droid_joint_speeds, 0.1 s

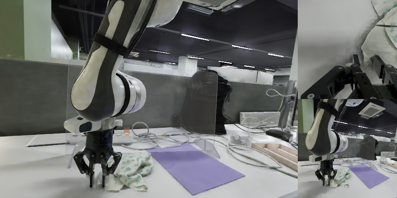R joints 24 37 5 -124 -8 160 -127, 470 270 12, -1 -1 -100, -32 -95 1, 31. Camera 37 311 311, 91 -40 -9, -39 -92 7

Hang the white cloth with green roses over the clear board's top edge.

[-0.01, 0.01, 0.02, 0.03, 0.01, 0.01, -0.01, 0.99]
